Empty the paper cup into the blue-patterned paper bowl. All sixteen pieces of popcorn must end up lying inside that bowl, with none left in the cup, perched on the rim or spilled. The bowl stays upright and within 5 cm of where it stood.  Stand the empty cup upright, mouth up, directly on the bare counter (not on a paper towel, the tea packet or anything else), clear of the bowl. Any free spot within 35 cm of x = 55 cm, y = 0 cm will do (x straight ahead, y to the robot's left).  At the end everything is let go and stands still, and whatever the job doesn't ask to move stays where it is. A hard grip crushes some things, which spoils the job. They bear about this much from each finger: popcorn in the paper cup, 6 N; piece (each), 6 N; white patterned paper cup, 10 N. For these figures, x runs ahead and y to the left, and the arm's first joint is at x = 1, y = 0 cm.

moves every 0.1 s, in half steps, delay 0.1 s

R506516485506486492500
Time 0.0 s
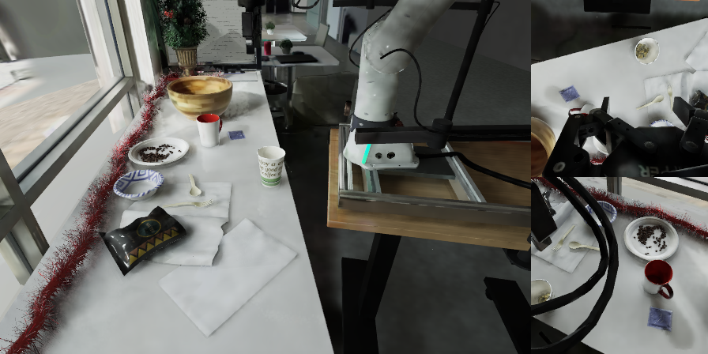C533 R494556489503600497484497401088e608470471

R511532468515470484500
R519558444526450472500
R525576426532434464500
R528592416537426457500
R529600414538422456500
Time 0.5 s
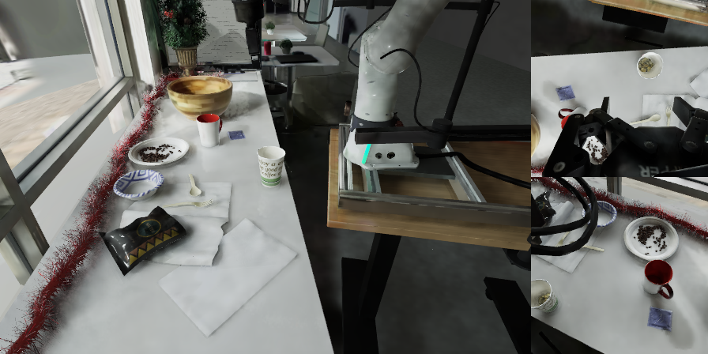C533 R496564480514598510508509401088e603468471

R526604417539420454500
R525606419539420454500
R522608424539420454500
R518608426539420454500
R511606431537422453500
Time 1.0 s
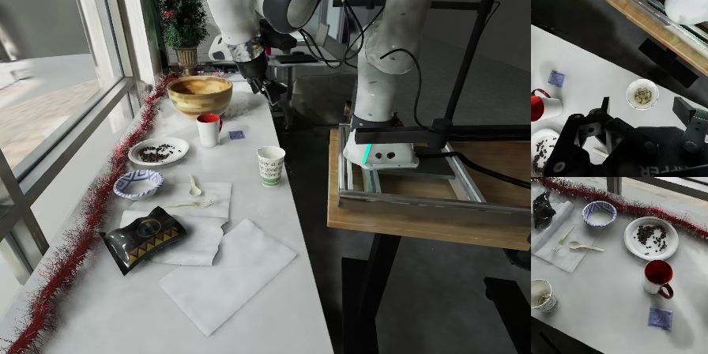C533 R503585463525586545559523422088e583466468

R504606434539422451500
R497606443540424453500
R494608451539426454500
R491600466537432457500
R489590477533440462500
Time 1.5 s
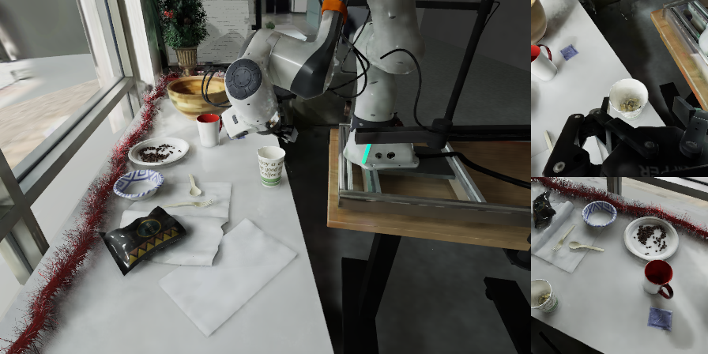C533 R507605454515565575594515468088e554472461

R486570489528452469500
R484550495523460475500
R482526497515474484500
R481506496509484492500
R481494496505492496500
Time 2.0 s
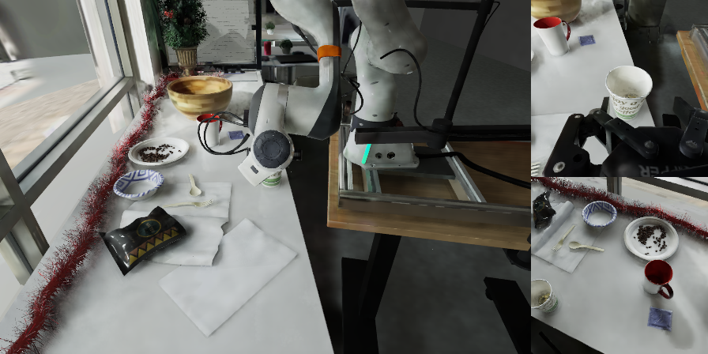C533 R508618452503552585600501496088e536483453

R481486496506496499500
R482486497
R487488498
R490492497
R493498500
